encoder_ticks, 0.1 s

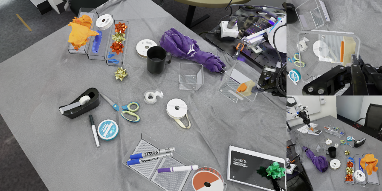R joints -44 -17 62 -149 -14 141 6, 436 58 225, 12 -38 -92, -31 86 -39, 3. Camera 902 52 777, -31 -34 -89, -74 67 0
1549,1859,2749,357,1889,3647,2117,3

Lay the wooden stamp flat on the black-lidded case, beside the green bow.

1580,1961,2657,358,1988,3710,1966,0
